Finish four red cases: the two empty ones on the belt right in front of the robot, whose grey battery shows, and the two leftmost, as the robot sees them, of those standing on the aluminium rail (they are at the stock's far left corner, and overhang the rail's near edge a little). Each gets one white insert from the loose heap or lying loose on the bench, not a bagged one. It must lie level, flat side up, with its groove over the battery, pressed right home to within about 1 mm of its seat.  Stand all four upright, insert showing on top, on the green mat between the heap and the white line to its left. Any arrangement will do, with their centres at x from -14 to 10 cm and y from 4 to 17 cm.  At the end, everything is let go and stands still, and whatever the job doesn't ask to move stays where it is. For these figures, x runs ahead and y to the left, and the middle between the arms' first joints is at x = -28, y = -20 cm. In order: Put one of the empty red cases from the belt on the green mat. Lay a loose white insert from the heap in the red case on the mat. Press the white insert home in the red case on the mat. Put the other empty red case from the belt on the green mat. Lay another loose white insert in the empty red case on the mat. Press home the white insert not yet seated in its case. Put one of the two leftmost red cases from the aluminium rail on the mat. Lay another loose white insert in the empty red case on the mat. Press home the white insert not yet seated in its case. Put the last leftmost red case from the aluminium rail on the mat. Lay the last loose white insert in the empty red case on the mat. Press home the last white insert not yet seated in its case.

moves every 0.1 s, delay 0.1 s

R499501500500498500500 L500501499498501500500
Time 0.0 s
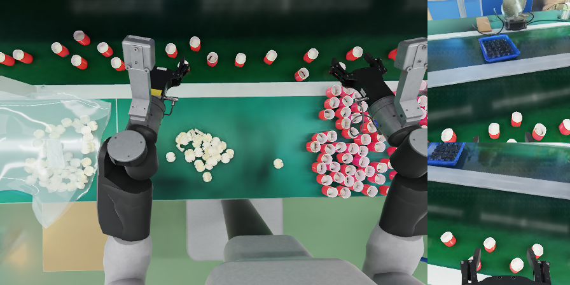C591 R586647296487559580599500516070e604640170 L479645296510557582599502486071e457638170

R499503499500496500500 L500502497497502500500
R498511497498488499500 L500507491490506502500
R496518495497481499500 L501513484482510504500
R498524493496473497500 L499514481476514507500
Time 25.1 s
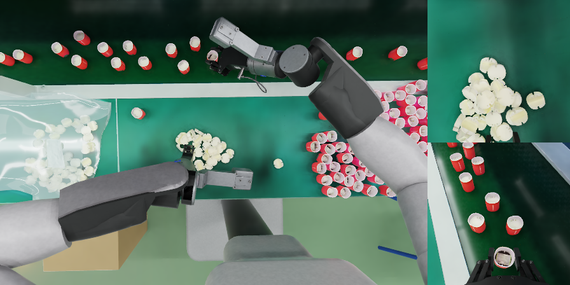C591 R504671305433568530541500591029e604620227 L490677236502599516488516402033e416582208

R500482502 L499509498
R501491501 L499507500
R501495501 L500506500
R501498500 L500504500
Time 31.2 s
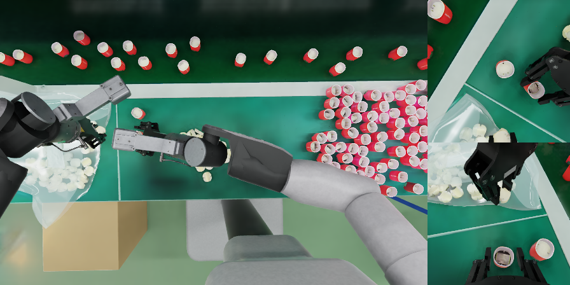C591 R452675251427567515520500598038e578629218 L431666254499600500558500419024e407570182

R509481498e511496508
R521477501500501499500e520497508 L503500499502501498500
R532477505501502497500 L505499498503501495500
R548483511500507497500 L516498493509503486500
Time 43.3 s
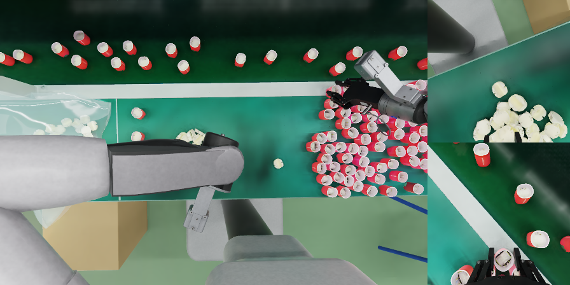C591 R590674284460584537567500574029e655593193 L507671237500600500406500533038e437564235

R501497500500500500490 L496507489
R501491501 L497509493
R501484501 L498511497
R501478503 L499512499
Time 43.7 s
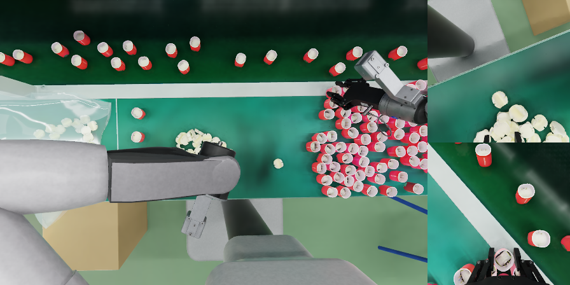C591 R589673283460584536567500574029e656593193 L506673233500600500406500533038e437565234

R502476503 L500512499
R501480503 L500510499
R501485502 L500509500
R501492501 L500506500
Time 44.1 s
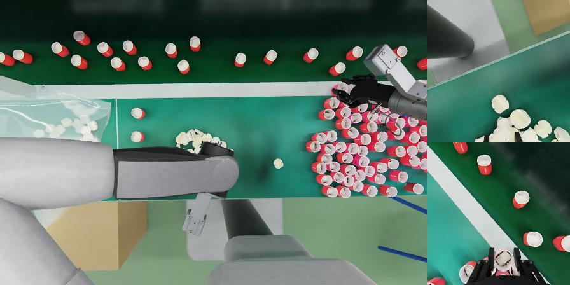C591 R590666283460584536567500574029e657590192 L506677233500600500406500533038e437568235

R501495502 L500503500
R501497502
R501497502 Le498505498
R501498502 Le498505498
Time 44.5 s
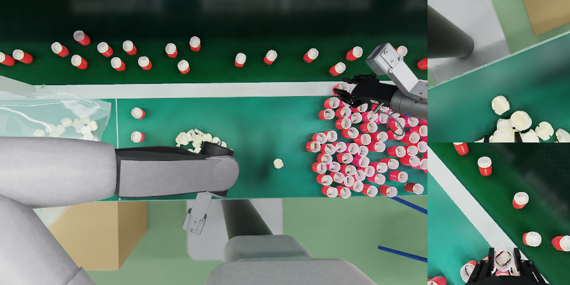C591 R590664283460584536567500574029e657589192 L506678233500600500406500533038e438568235

R501498502
R501499501
hold
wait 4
L500500500500500500480
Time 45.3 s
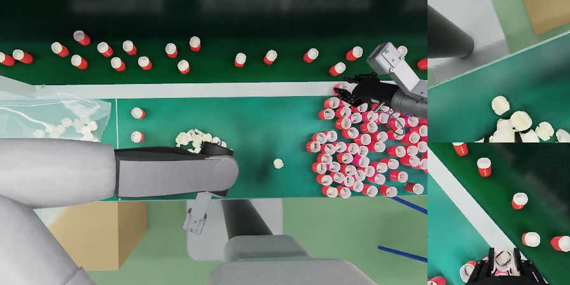C591 R590664284460584536567500574029e657589192 L506679233500600500406500533038e437569235

L500500500500500500480
L500500500500500500487
L500500500500500500493
L500500500500500500493
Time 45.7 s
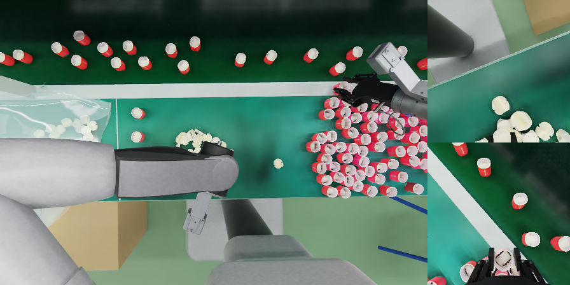C591 R590664284460584536567500574029e657589192 L506679233500600500406500533025e437569235

L500500500500500500493
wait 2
R496500500 L500498500
R493500499 L500497500
R474499496500497500490 L500489500
R458499493500494500490 L500482500
R438498490500491501490 L499477501
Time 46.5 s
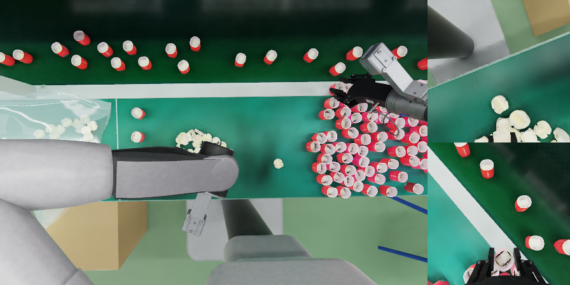C591 R585664283460585536566499575029e655592195 L505676233500600499406500533025e436568234

R430499489500491501490 L498475502501499500490
R423498489501490502490 L485479507501492500490
R423498488501490502490 L473485511501487499504
R423497488500490501490 L454492517500479500500
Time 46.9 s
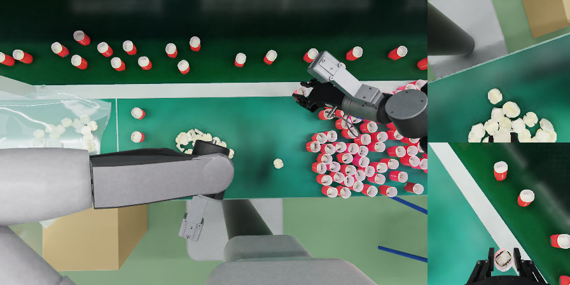C591 R559665280456584531557499582029e646604205 L501668235500600500404500526025e430563228

R422497488500490501490 L442497520500473500490
R423497489500490501490 L434499524501469500490
R424498488500490501490 L432499524500468500504
R424497488500490501490 L432499524500468500500
